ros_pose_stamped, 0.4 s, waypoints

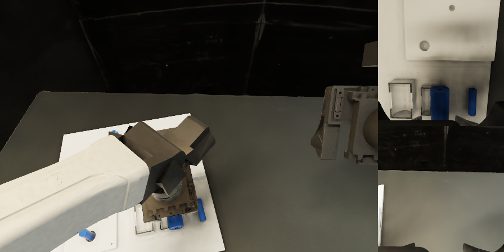R 336 -250 218, 73 -1 -68, -1 -100 0, 73. L 256 36 59, 19 6 -98, 23 -97 -1, 51. Camera 131 -18 539, 59 5 -80, 3 -100 -3
right_pose: {position: {x: 0.3356, y: -0.2498, z: 0.2176}, orientation: {x: 0.917, y: -0.005, z: 0.400, w: 0.004}}
right_gripper: {position: 0.0731}
left_pose: {position: {x: 0.2558, y: 0.0358, z: 0.0589}, orientation: {x: -0.988, y: -0.116, z: -0.099, w: 0.017}}
left_gripper: {position: 0.0511}

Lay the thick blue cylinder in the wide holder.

right_pose: {position: {x: 0.3356, y: -0.2495, z: 0.2174}, orientation: {x: 0.917, y: -0.004, z: 0.399, w: 0.003}}
left_pose: {position: {x: 0.2653, y: 0.0369, z: 0.0342}, orientation: {x: -0.988, y: -0.112, z: -0.105, w: 0.014}}
left_gripper: {position: 0.0509}
